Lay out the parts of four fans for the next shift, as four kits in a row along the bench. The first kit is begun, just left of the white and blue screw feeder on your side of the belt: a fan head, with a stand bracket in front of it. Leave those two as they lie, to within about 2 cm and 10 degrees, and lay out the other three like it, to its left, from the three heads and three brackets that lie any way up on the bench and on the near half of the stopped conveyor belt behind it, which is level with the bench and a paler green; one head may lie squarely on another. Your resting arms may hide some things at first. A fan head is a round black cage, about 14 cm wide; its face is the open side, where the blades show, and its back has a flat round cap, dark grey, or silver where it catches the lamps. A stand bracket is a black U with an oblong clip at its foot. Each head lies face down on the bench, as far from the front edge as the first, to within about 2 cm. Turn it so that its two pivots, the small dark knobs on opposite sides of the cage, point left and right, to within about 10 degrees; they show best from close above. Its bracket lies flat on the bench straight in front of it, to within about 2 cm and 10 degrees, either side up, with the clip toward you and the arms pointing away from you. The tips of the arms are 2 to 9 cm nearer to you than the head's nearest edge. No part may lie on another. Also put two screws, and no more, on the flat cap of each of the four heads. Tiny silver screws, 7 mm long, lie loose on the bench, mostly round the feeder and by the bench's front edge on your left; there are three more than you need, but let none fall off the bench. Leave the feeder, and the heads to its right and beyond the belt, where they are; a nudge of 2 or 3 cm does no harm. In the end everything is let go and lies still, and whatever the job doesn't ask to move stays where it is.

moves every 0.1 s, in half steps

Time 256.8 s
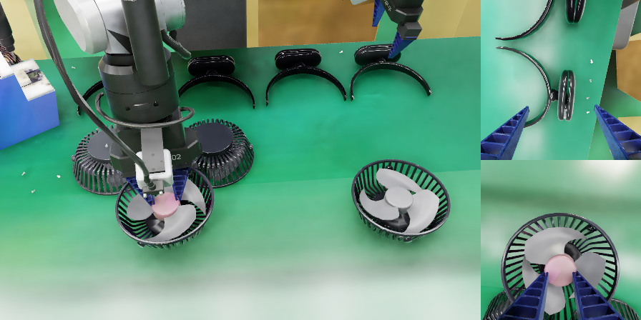C548 R471641355510596473402506483033e436557426 L568637453483598509480487597093e607525485

R554446531512518466490 L499474456494452522500
R571448541519524456490 L497472452494444526500
R579452549525526452490 L499472450498444528500
R585452549529526448490 L501472452502446530500
R583454551533526450490 L501470448504448532500
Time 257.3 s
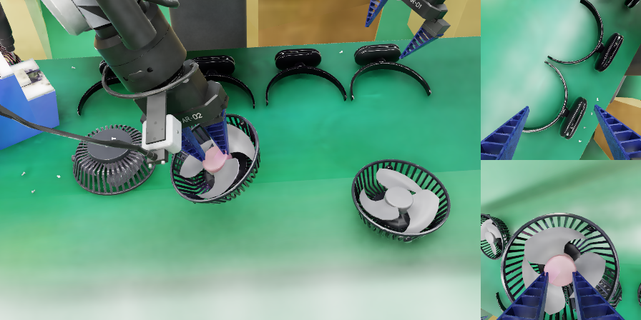C548 R492627366545588487412547511033e428561428 L565629440456589493440476577093e607519488

R581456551535526452490 L501472452508448534500
R587454553539524451490 L499474452512450536500
R585454551541522453490 L497474454513454538500
R583454551543520455490 L497472450515456538500
R583454551545518455490 L499472452517456540500
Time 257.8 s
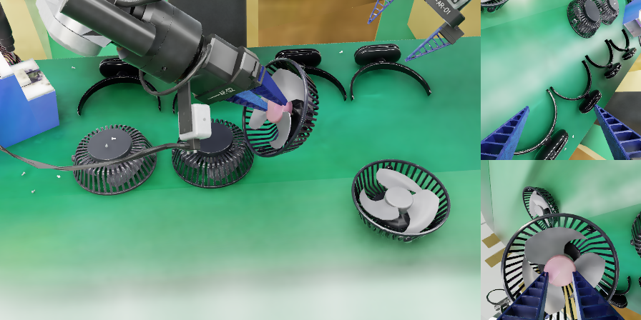C548 R515614380578562503444568548033e431568432 L562620427432570478429444542093e607526488

R583456551547516457490 L497472452521460542500e500570508
R585454549549514457490 L497474454523462544500e498580506
R575460545545510463490 L499470448521464546500
R563466539540508469490e526508512 L499472450525468546500
R544476525528506478490e512502504 L495472450527472548500
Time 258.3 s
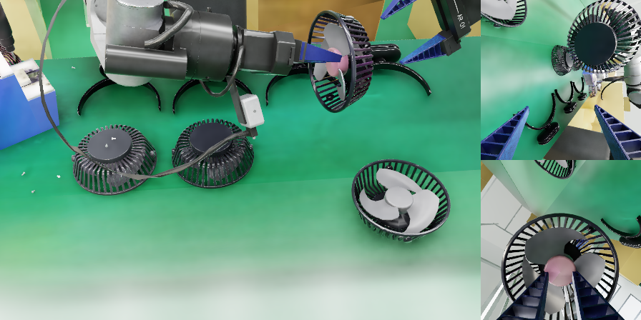C548 R535603392595529512473557577033e439573437 L559611414416542466454411505093e605544486

R526494518516502488490 L495476456529476548500
R512498510508500494490 L495478456533480550500
R502498504 L495478454533484550500e455582453
L495482460529488544500e451574451
L501474456521488540500
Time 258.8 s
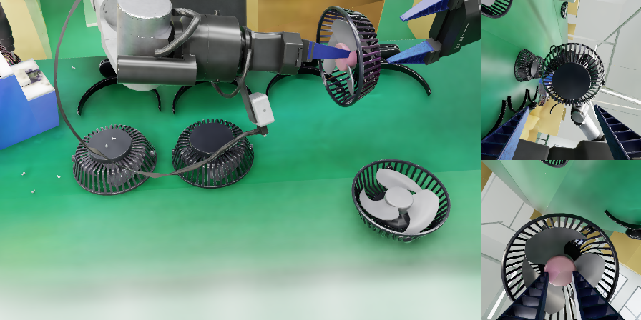C548 R538602394596525513475554580033e440573437 L557604403409511461499403474093e595561475

Re486492490 L502484470516492528500
Re484492490 L500494482512496516500
R498508500 L500504496508500506500
L498506500
L500508504
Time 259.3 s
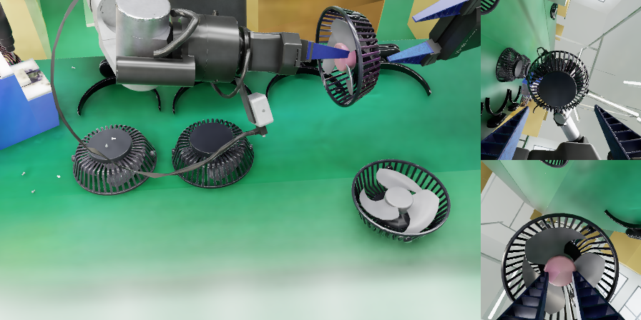C548 R537602394596524513475554580033e439572436 L557601399409503459511406469093e590565468

L498508504
L498508504
L498508504
L500506502
L500504502
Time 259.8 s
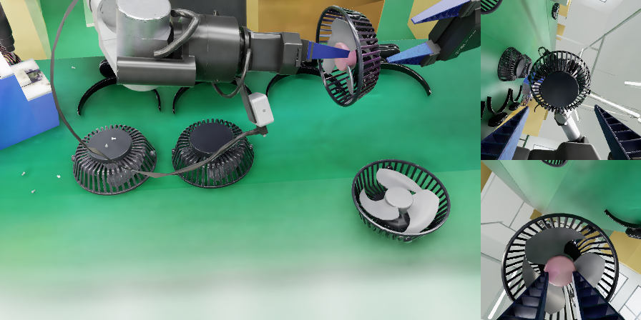C548 R537602394596524513475554580033e438572436 L557602399409504459510406468093e590565467

hold
hold
hold
hold
L494500498
L486502496
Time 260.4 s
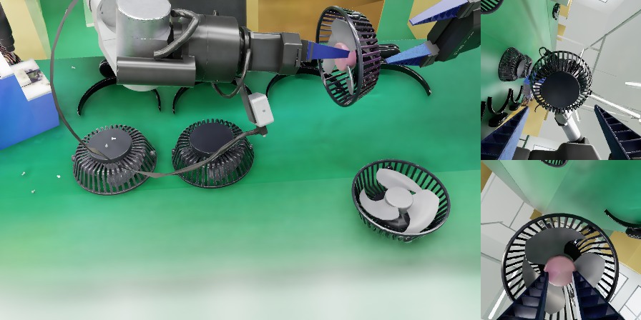C548 R537602393596524513475554580033e438572436 L557602399409504459510406467093e590565468

L468500492
L458498485
L454496485
L456494483e496516516
L466492488e494518514
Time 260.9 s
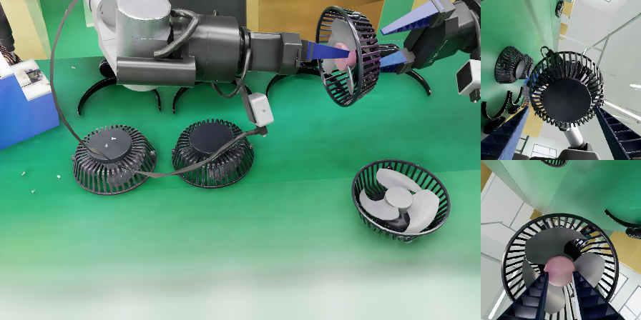C548 R537602393596524513475554580033e438572436 L546604396408506460509406466093e591567472

L476486488
L486492490
L490494494
L496492494498500500461
L498492496498500500461
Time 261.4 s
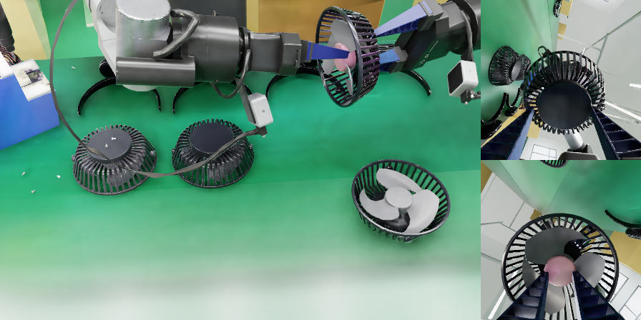C548 R537603393596525513475554580033e438572436 L543603395408505460510406467075e591568473

L500492496498500500475
L500496496498500500484
L500496498498500500484
L500496498500498500484
L500496498
hold
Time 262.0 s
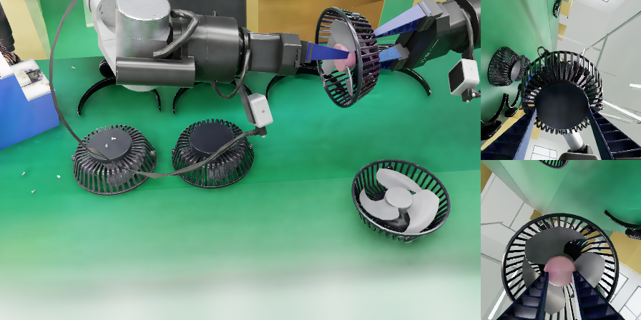C548 R537603393596525513475554580033e438572436 L543603395409505460509406467071e591568474

hold
hold
R500500502500500500518
R500500502500500500518
R490504498500500500513
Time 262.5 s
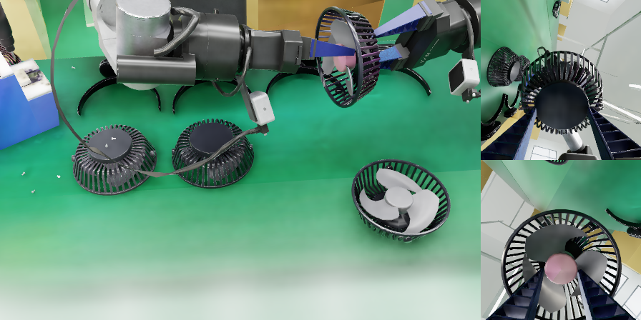C548 R538601394596524513475555580049e437572436 L542602395409505459510406467071e591568474

R478508494
R456508487502500506500 L510502502500500498490
R440508483502500510500 L516506504500500494490
R432510481506502524471e438486485 L530518506500500478490
R432516485512502536471e432476481 L538530507502500464490
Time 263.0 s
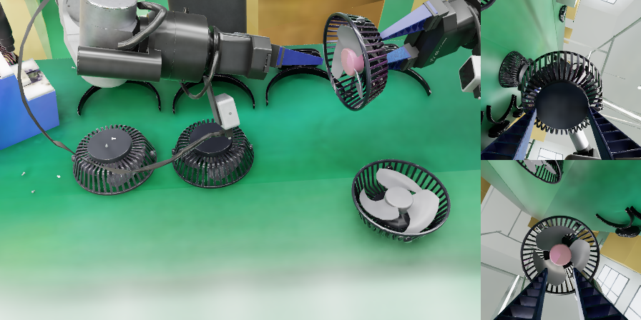C548 R525603390593534514471547583031e429569433 L547605395410515459500406467071e594564475

R442518491511504548484 L542542509505502448490
R448518493515506558500 L538554511507504438490
R450512493513508562500 L536554510509508436490e532436514
R448514493511510564500 L534556512509510434490e524440502
R448516493509510562500 L536550504507510434490
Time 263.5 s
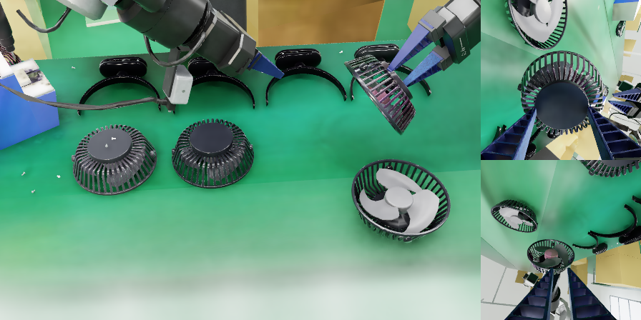C548 R511607388564576515462514592022e423556425 L559618396433565464447424462071e602548478

R448514491509514562500 L536550506511512434490
R446514489507518564500 L536552508513514436490
R448514489505516564500 L536550506513516436490
R446514489503518564500 L538552507515516436490
R444512487501522564500 L536552506517516438490
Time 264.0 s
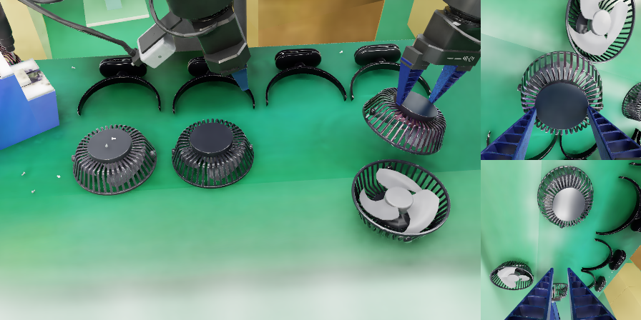C548 R498610386514598515478488597022e438541421 L570632396480596479411473464071e600540468

R434518485497518556500 L528554506517514450490
R424522483495516550500 L524552504515512462490
R404530483493510540500 L520546506508506476490
R394534483492504532500 L512538506504502488490
R380544480492502528500 L510526506504500494490
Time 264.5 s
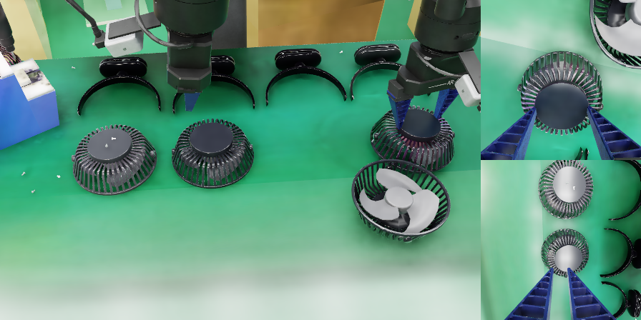C548 R476617382478597510492488599022e444539422 L574642397502599488405498469071e594545458

R382546482492500524500 L508516506e496516502
R380546482492500522500 L506508504500500498523e500512504
R382544484492500522500 L502502500500500500523
R382544484492498522500 L502500498500500500516
R380546482492498522500 L504500498
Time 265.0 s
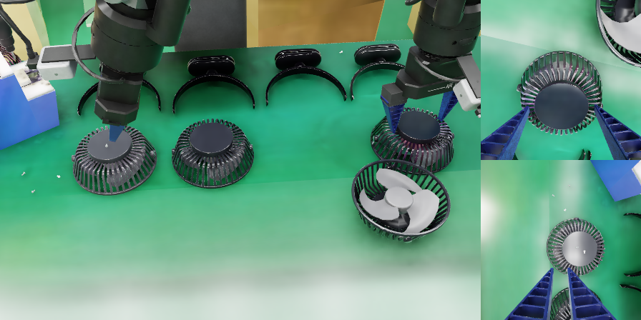C548 R445628377459591502493495600022e429544421 L574644397503599489405499469092e594547459

R380546482492500522500
R380544484492500522500
R384546484494500522500
R388548487494500522500
R410556491494500516500
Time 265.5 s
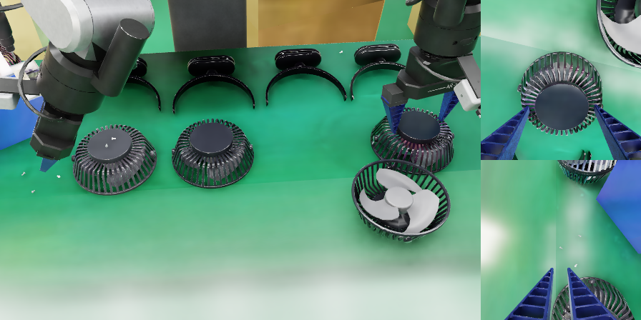C548 R417640372444582495493501600022e423551423 L575644397503599488405499469092e594547459

R432562495496500512500
R462558497498500508500
R482550500
R490532500
R490516502
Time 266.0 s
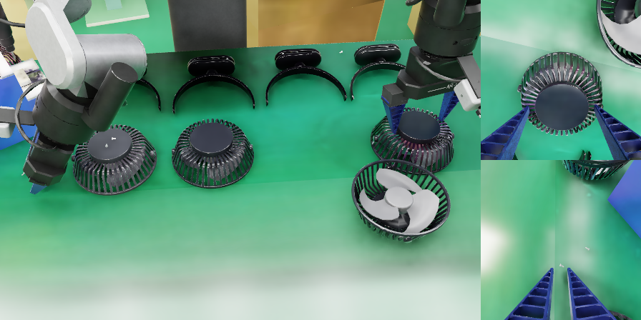C548 R411652372440580494493502600022e428558426 L575644397503599488405499469092e594547459

R492506500
R494502500
R496502500
R496502500
R496502500
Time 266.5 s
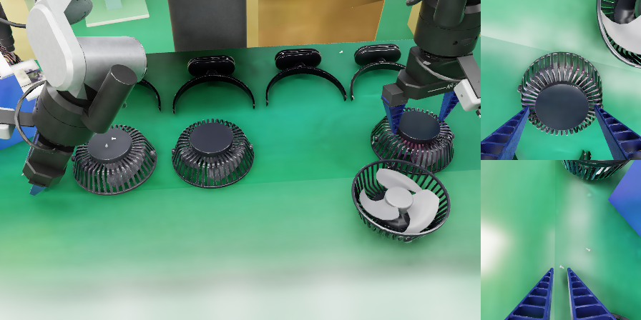C548 R411652372440580494493502600022e429559426 L575644397503599488405499469092e594547459

R496500500
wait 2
R496502500 L500490500
R498504502 L500480500
R498506502 L498464518502500500500
R500510502 L500454536504500502500
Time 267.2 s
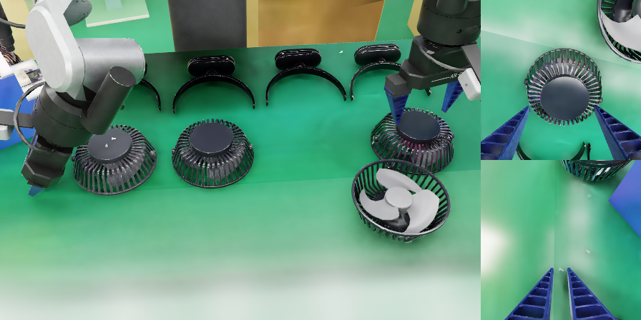C548 R410653372440580494493502600022e429559427 L575639400503599489405500468092e596543461

R500508502 L503456566508500504460
R502506502 L507464592510500504460
L509472612512500504460
L506474620514498504462
R500500500500500500479 L506488624514498504475
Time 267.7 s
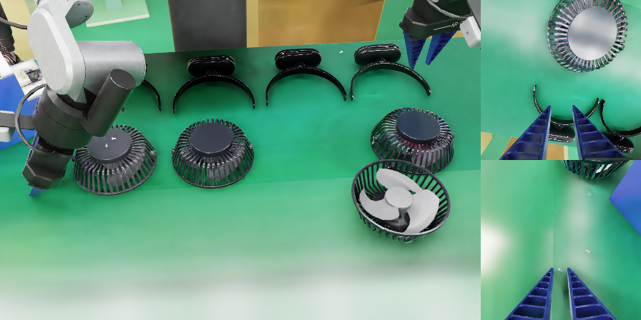C548 R410654372440580494493502600022e430560427 L578630423500600498406500466031e604531474

R502500502500500500479 L506500620514500504490
R502500502500500500492 L508524622516498504500
R498500500 L510544626518498504500
L512554628518498504500
L512556624518496504500
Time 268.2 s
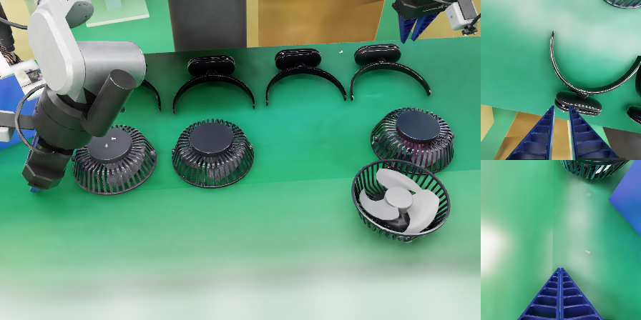C548 R410654372440579494493502600003e430560427 L582638454496599510407500464022e607522485

L508558616516496504500
L509560606514498504500
L505552578512498502500e504532518
L503544554510498502500e504538514
L498528518
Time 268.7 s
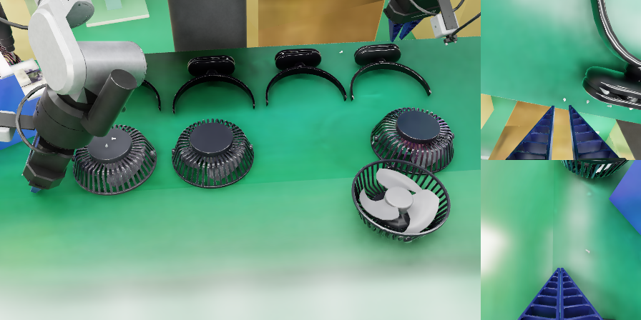C548 R410654372440580494493502600003e430560427 L583651473493598519407501463022e607528489

L500516506
L498506500
hold
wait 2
L492506504
L488508506
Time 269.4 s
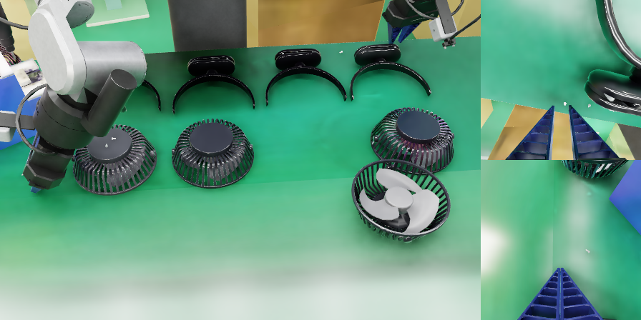C548 R410654372440580494493502600003e430560427 L583652473493598519407501463022e607530489

L486512510
L490516510
L494512510
L500508510
L500506510
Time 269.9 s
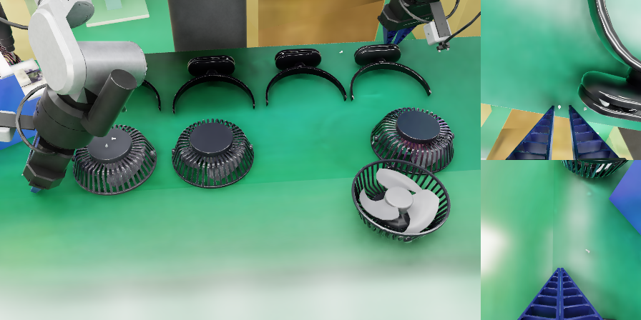C548 R410654372440580494493502600003e430560427 L581654473493598518407500463022e607532489

L500506510
L500506510
L500506510
L500506510
L500506510
L500506510
L500506510
L502506510
L500506510
L500506510
L500506510
L500506510
L500504510
L500500510
L500500510502500498478
L500500510502500500479
L500500510502500500492
L502500510
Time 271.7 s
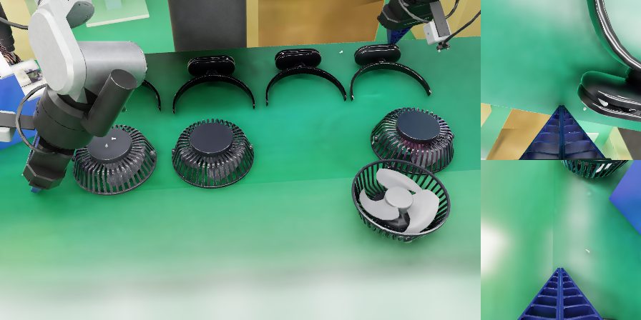C548 R410654372440580494493502600003e430560427 L581654472493598518407501463002e607532489

L500500510
L500500510
L500500506
L500500504
hold
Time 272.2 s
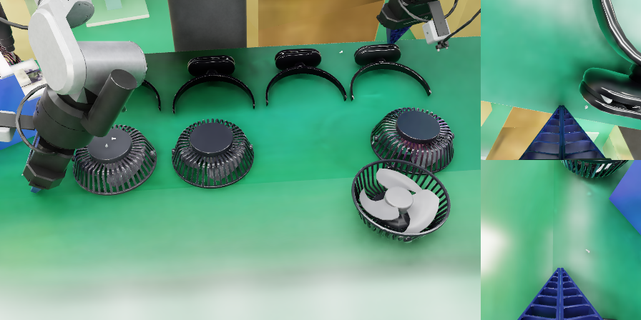C548 R410654372440580494493502600003e430560427 L581654474494598519407501463002e607532489

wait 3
R500490500 L500490500
R500480500 L500478500
R508462502502500498498 L498462486498496500499
R522450506 L496450468498492498499
R552452511502498492498 L495452428494482496499
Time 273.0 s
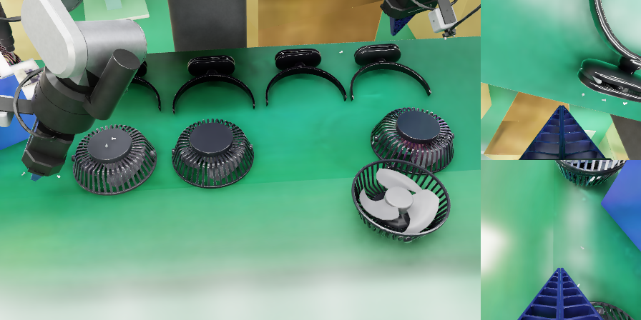C548 R414646374441581495493501600003e424555425 L581646472494598520409503458002e607526488

R576462519502496488498 L493462400490474494499
R594472523504496486498 L496476376488466494499
R604480527504496486498 L492486366490462494499
R612484529504496484498 L494488360488460492499
R612484529506496484498 L492486358488460494499
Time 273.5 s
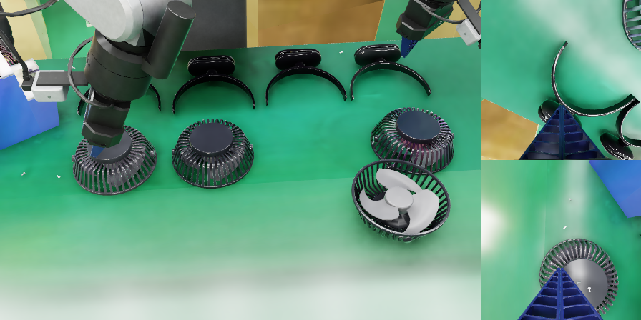C548 R440640380453588497490498600003e427551423 L579641442496599512429505430002e605534480

R610482527504498484498 L492486360488460496499
R610482527504498484498 L492486360488458496499
R608484527504498484498 L492486362488458496499e469556444
R608484527504498484498 L492484362488460496499e461552439
R600488525504498486498 L492490380488464500499
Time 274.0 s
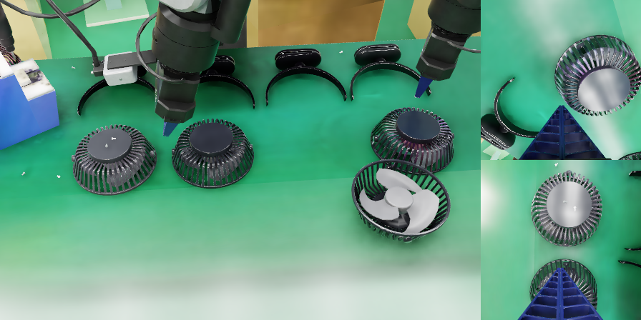C548 R469636388467594500488496599003e438550424 L577639409498600503459501409002e598546466

R594492525504498488498 L495496396490468500499
R568508517502498490498 L497506434494480500499
R546520511500500492498 L497512460496488500499
R518528506 L500512482498494500499
R504530502 L498508494
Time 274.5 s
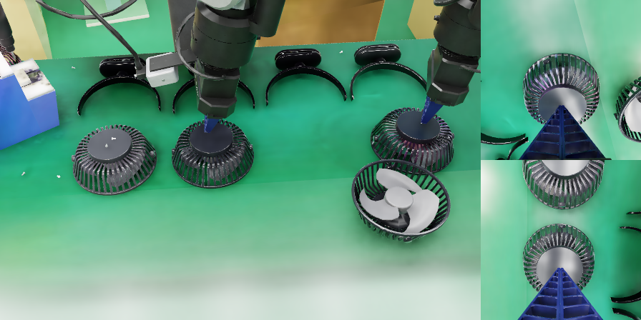C548 R483639391474597501487496599003e447551426 L577641397498600498472498404002e592551458

R496520500 L500504498500500500514
R496510500 L498502498500500500512
R496506500500500502514 L498502498500500500508
R496504502500500502511
R498502502500498500507
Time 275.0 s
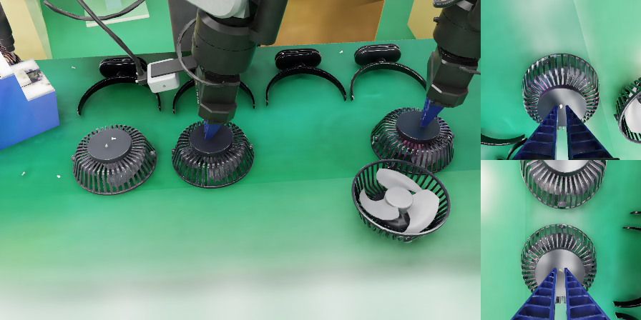C548 R483641391473596501487496599013e449552427 L577642397498600498472498404013e592551458

R496502502
R494502500
hold
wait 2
R498492500500502500500 L500492502
R498484498 L500484504
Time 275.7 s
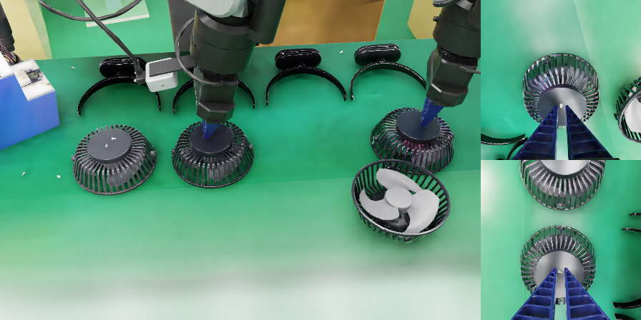C548 R483641391473596501487496599013e448552426 L577641397498600498472498404013e592551458

R492476492496514500500 L500476528500510500500
R488472488492526500500 L497474546500518500500
R478480482488542500508 L495484576500528500508
R472488478484552500508 L491490596498536498508
R464498478484558502505 L492500614500540498500
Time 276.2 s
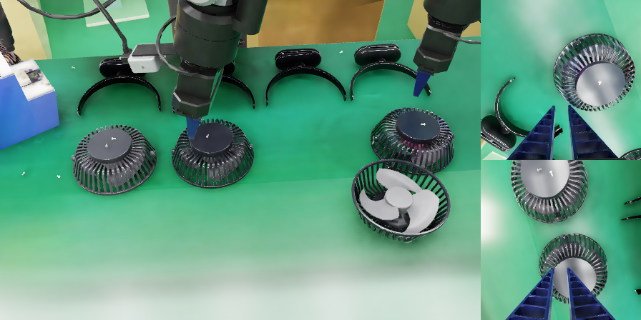C548 R478636387473596500518505598020e442551424 L577638413500600499454499411020e600544469

R464500478484560500500 L488502618500542498500
R464500476484560500500 L490506622500542498500
R464502476482560500500 L490510626502544498500e519456562
R464502476482562500500 L492512628504542498500e513458556
R464502476484560500500 L488508618502540498500
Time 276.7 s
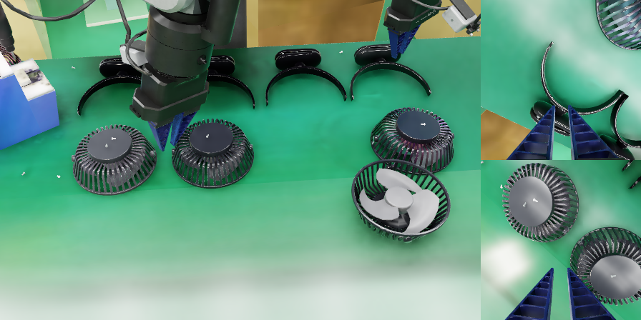C548 R467637380473596500573521565021e435552424 L576640446503600498421501439020e607531487

R464500476484560500500 L490510614502540498500
R462500475482562500500 L488516622506540498500
R462502473482562500500 L491530600506530498500
R464502476484562500500 L491540578504520500500
R464502474482562500500 L493544544502510502500
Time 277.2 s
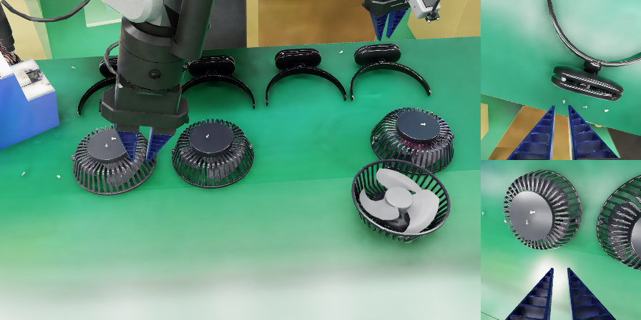C548 R457637373472596500596527509021e432554424 L574647469504600499407503463020e608527493

R466502474482562500500 L496542524504504502500
R456504483482556500500 L502528506
R446506491482552500500 L502516504
R422512507482544500500 L502506502
R414518525480540496500
